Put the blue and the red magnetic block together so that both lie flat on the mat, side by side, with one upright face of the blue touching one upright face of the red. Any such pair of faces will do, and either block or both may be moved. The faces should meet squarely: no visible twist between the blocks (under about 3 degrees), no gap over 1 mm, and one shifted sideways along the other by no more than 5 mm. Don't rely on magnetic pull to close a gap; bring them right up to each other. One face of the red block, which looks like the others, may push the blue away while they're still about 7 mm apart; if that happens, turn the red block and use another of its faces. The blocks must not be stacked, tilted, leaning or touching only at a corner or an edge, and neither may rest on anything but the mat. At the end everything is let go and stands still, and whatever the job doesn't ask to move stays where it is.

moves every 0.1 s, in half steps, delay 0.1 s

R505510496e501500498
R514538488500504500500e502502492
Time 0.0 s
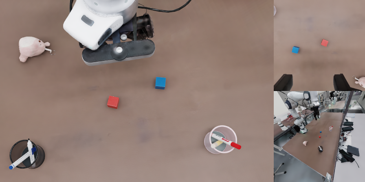C574 R490666322499600501401499484065e480609439

R532580475500506500500e505504484
R552630464498512499500e508506475
R571678464498516499500e514508466
R586716475498518499500e518510459
R595740494500520500500e522512457
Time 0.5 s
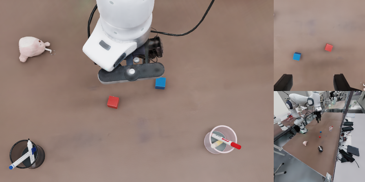C574 R497685317499600500401499489065e481610435

R596748519500522500500e526514457
R591746543498524499500e527516460
R578734564498524499500e528514466
R563712581498524499500e528514470
R547684587498522499500e526512476
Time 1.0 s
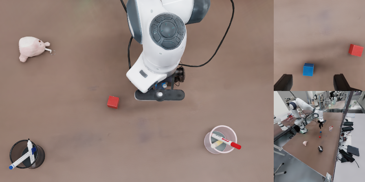C574 R516733322499600501400499502065e486613426

R535648585497518498500e522510483
R522610572497516498500e518508490
R511568551497512498500e511502497
R505530526497508498500e505500503
R500504507497506498500
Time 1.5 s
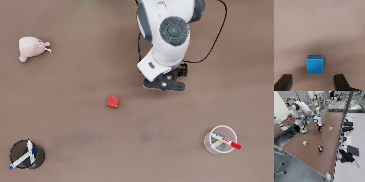C574 R522760337499600502401499511065e490616421

R499494497497506498500
R499492497
R501492498
R503492499
R502492501
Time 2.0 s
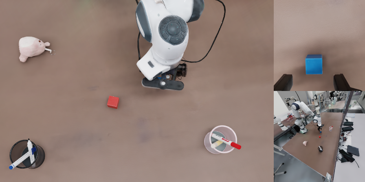C574 R522761337500600501401500512065e490616421

R502494504
R501494505
R500494504
R499494506
R497494505
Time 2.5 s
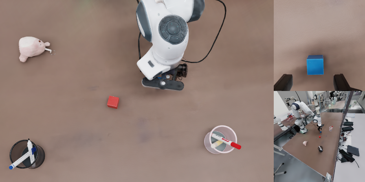C574 R523760337500600500401500514065e490615422

R498496503
hold
hold
hold
hold
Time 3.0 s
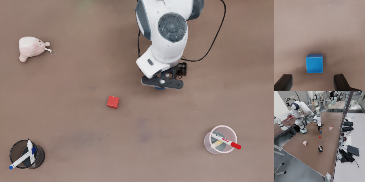C574 R522759337500600500401500514065e490615422

hold
R500524496502498501500
R500542493
R500546493
R500556488
R501560487
R501558487
R501554487500496500500
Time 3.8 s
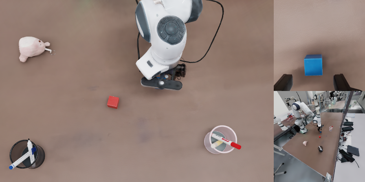C574 R522765338500600500401500514065e491616420

R501542487
R501538487
R501534487
R501536487
R501538487
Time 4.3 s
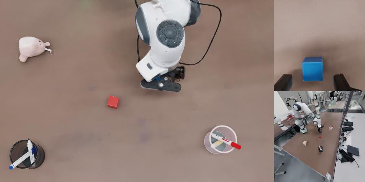C574 R522769338501600500401501514065e492618416

R501538487
R501532487
R501526487
R501522487
R499518486
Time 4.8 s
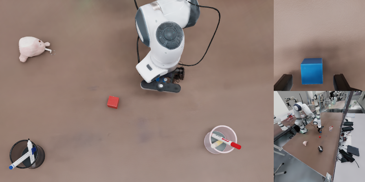C574 R522772338501600500401501514065e493620415

R499518486
R501518487
R501514487
R502510489
R500504493
